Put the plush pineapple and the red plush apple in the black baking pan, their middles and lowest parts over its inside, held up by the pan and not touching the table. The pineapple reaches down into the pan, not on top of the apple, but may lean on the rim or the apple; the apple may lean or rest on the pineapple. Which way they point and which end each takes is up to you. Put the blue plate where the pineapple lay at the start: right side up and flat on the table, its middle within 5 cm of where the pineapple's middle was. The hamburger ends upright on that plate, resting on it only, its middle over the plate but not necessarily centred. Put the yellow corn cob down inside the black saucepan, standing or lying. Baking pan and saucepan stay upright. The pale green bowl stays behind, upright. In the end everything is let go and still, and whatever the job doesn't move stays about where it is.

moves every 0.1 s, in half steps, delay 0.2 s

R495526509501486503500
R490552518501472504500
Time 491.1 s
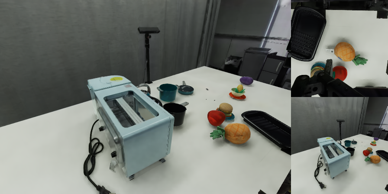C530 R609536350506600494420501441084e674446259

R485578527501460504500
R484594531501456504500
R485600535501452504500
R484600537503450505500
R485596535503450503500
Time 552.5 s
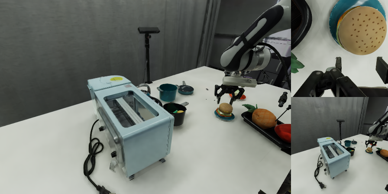C530 R614614421500600499404500529057e626473332

R500544513
R500534513
R501526511
R501518511
R501516509
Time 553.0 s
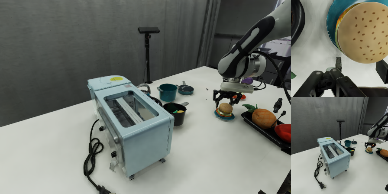C530 R614620422500600499404500529057e624478335

R501514509
R504514508
R504514508
R503510505
R501502498
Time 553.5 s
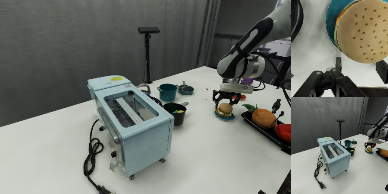C530 R614622422500600500404500529057e624479335

R499494489
R497486476
R495480463
R494480448
R493480435
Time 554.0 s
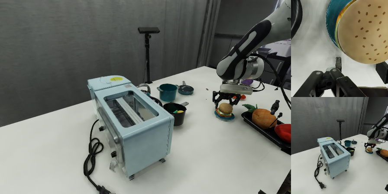C530 R614623423500600500404500528057e624480336

R490480426
R487478420
R488478419
R488478419
R488478419
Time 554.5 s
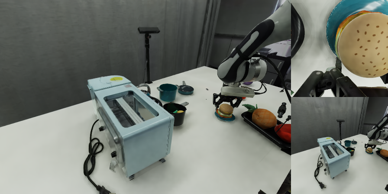C530 R612623416500600500404500527057e623477333

R488478419
R488478419500506500500
R488478419500506500500
R488478419498506499500
R490478419
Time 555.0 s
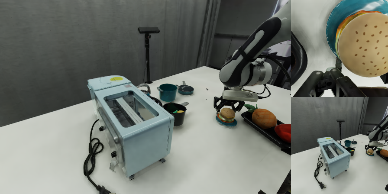C530 R609623406500600500403500526057e622473329

R489478421
R489480421
R489480421
R490480419
R490480419
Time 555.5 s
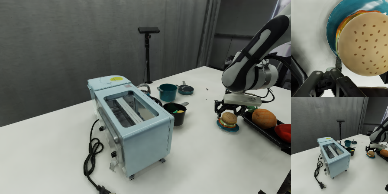C530 R606623397501600500403501526057e621470325

R490480419
R489478421
R491478422
R491478422
R491480422
